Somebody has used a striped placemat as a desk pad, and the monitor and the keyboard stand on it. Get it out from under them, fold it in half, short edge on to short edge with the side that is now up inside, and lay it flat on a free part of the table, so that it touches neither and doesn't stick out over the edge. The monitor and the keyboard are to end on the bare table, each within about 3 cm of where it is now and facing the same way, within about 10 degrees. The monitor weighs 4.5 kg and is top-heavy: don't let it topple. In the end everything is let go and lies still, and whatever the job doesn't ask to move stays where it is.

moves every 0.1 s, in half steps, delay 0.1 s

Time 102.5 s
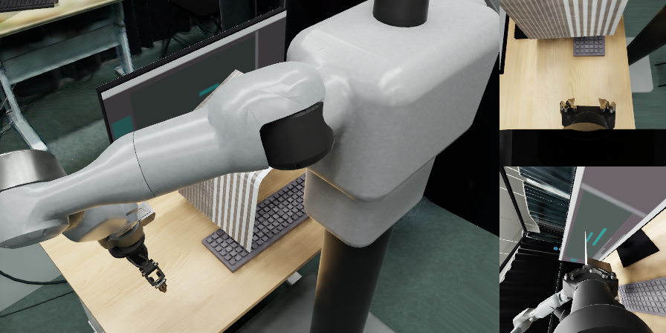C542 R505673504404529498528593525002e651594510 L436749422515598513566500425081e429609355

R467494472 L458496471
R467494472 L457496469
R458498471502498499498 L452494466501500498500
R453494462 L439496457
R448496457502498499498 L437496456502498499505e509500472
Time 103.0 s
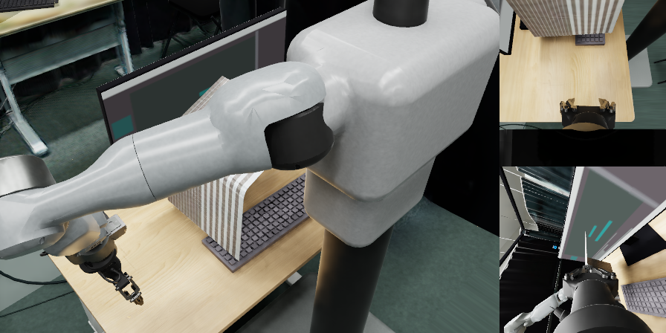C542 R496673497405530498528593525002e645602515 L424748414516598515567500425081e430607349

R442504452504498499498 L441494457503500497505e509502474
R455498459 L452498464
R456504459504498499498 L455498467
R452516456507500494498 L455496467501500498500
R462508455 L460496472
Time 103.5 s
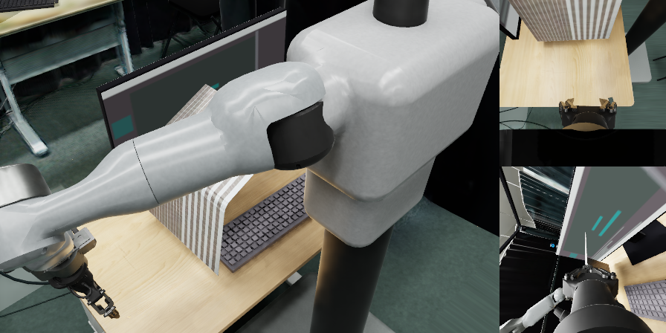C542 R485677488406534500532590529002e635612519 L413747405519597517566500425086e431606345

R462510455504496499498 L462498471
R458524456508500493498 L465496473502500499500
R463516461505498496498 L470498476
R462512455503496497498 L469498474
R457526461507500494498 L470498476501500498500
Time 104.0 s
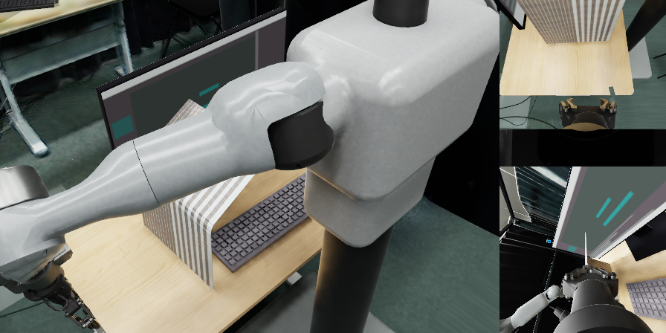C542 R477682480408538501536587534002e623624521 L406746399519597518566501425086e432606344

R466516462e458550494 L473498481
R465520460502498499498e461554487 L475500480
R461534459503500497498 L476498482
R469524467 L479498485
R468522463501498498498 L481498487499498498500e503512497
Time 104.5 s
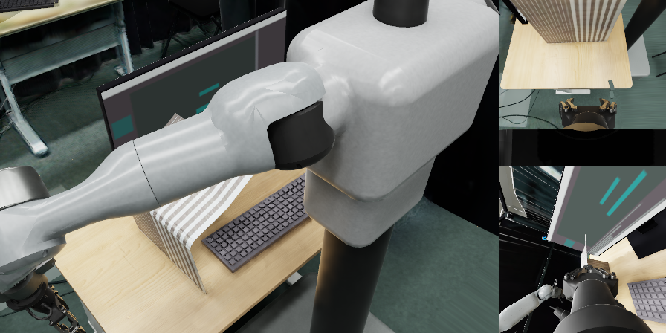C542 R468687471408540502538585537002e611636520 L399745394519596518567501426086e432607344

R463534461e459556473 L481498487e504514499
R471524467e475550472 L480500487
R471526467499500498498 L482500489502500499500
R464536463503500495498 L484500488
R472524469 L486500487
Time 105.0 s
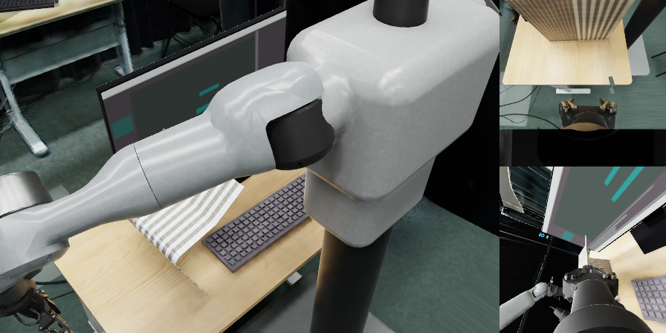C542 R460695463410543503540583538002e603646514 L395745392521596520567500426086e432608344

R471526465502500499498e477546463 L486500489
R464538463503500497498e471556450 L487498491
R474532470 L489498493
R478532473501500498498 L489500493
R474548474505500496498 L489500493
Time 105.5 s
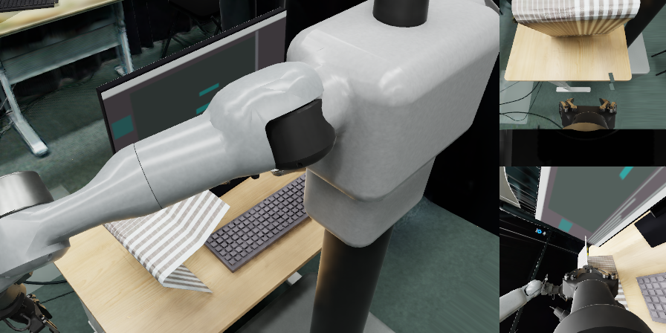C542 R453702456410544503541582540003e595656506 L392745390521596519567500426086e432609345

R474566470505500494498e477542450 L486500489501500498500
R478566473505500494498e485544448 L489500491
R484570480503502495498 L491500492
R486572479503500495498
R486572481505500494498
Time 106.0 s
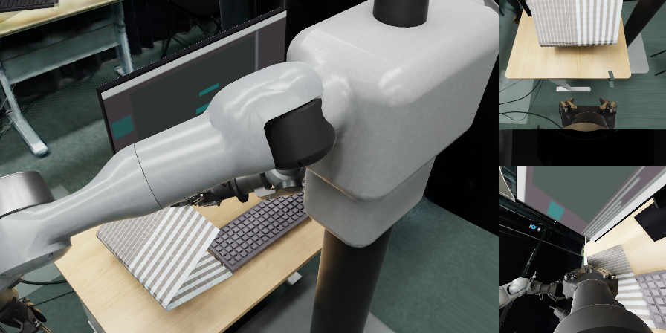C542 R447720451412548505545578544003e589664496 L390744388522596520567500426086e432610346

R488572481505500494498e486528454
R491568484505500494498e493528454
R495568491503502495498
R499560496
R502554499503500497498
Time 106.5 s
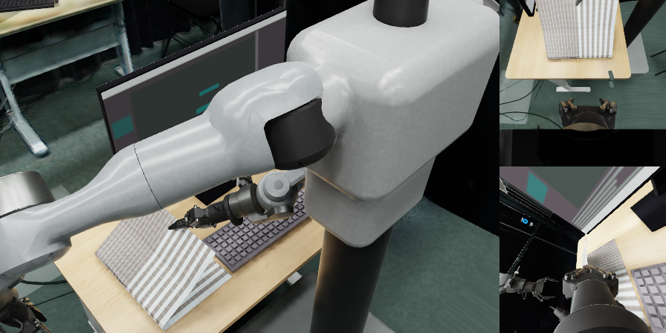C542 R445734448414550507547575546003e586668489 L390744388522595520567500426086e432610346

R507552504
R507550504503500495498
R511550507e508512477
R510544505e510512476
R510532505501502498498
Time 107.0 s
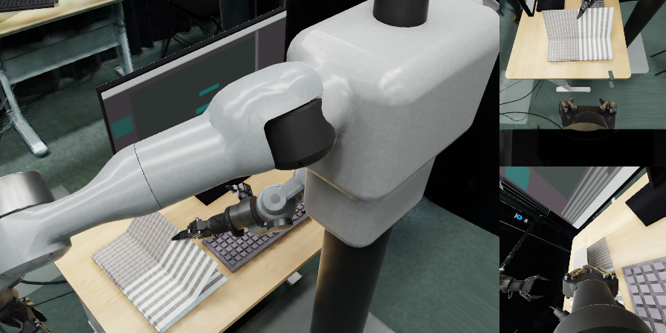C542 R447745450415552507549573547003e586670485 L390744388522595520567500426086e432610346

R508528506
R504524505
R506526507501500498498
R508524506
R508522506
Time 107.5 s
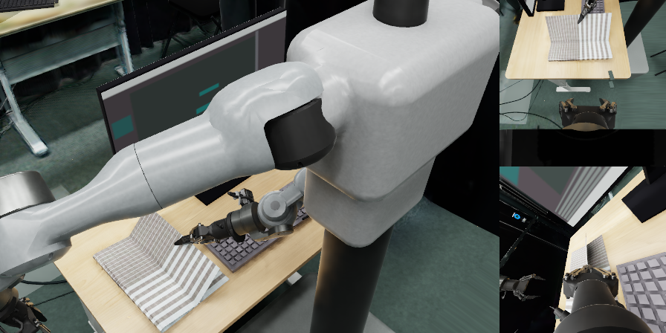C542 R447749450415551508548573548003e586671483 L390744388522595520567500426086e432610346

R511526507
R515532508
R517536509502500493498
R519538509502502493498
R519538509502502493498e507506488
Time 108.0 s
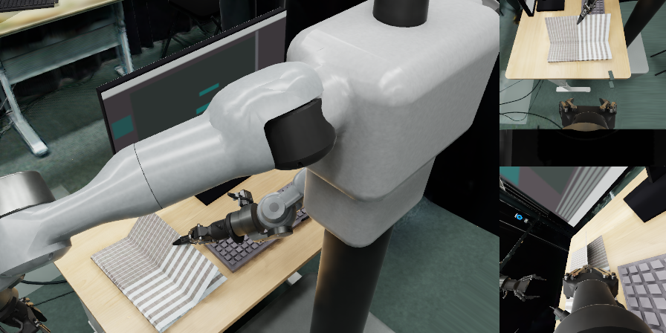C542 R446749450414550508547574548003e585671482 L390744388522595520567500426086e432610346

R521536508502500491498
R523536508502500491498
R523534508502502491498
R523534508502502491498
R523534508502502491498
R523534508502502491498
R523534508502502491498
R523534508502500491518
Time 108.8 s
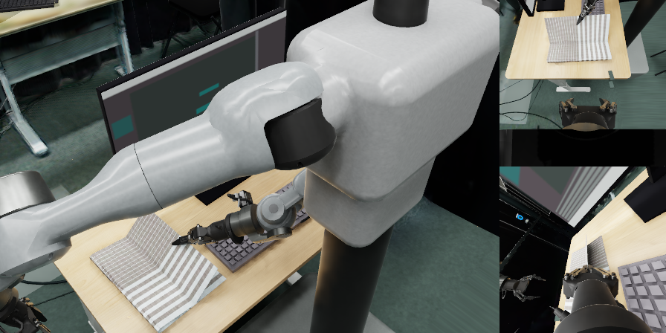C542 R446750451413549508546574549003e586672481 L390744388522595520567500426086e432610346

R523534508502500491518
R520528504500500492513
R506506500
hold
hold
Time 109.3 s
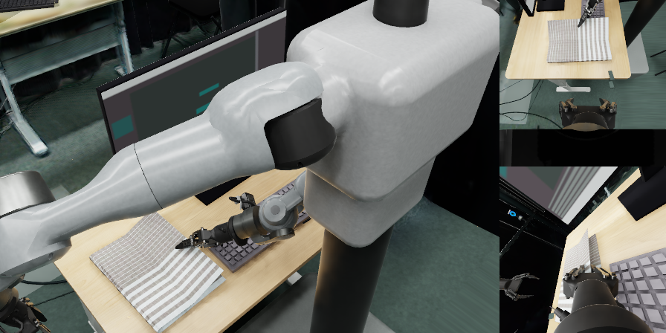C542 R449755452416553508550571549019e587672481 L390744388522595520567500426086e432610346

hold
R515494500
R529486498
R540482494
R544480493
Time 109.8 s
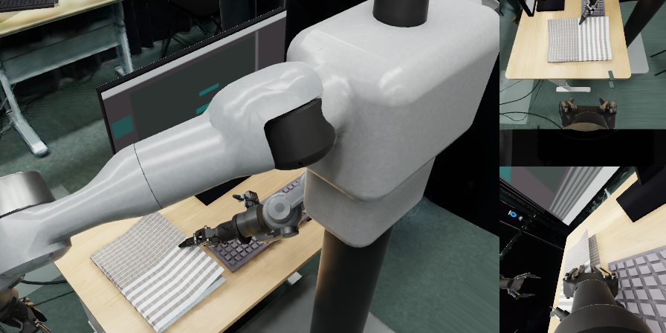C542 R453752451416554508550571549019e590671483 L390744388522595520567500426086e432610346

R544476495
R544474500
R543460504501500502516e553490509
R545448510502500501516e558486512
R548434515500502500529
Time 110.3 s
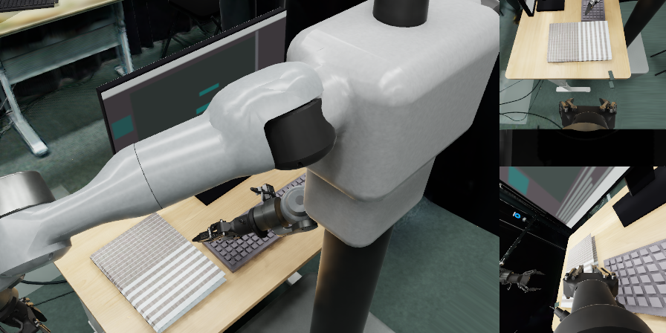C542 R464743451416553509550571549032e601668488 L390744388522595520567500426086e432610346

R548422521500500500521
R545416524500500500531
R545418526500500500522
R533434519501500502522
R524452518502500501512e535478513
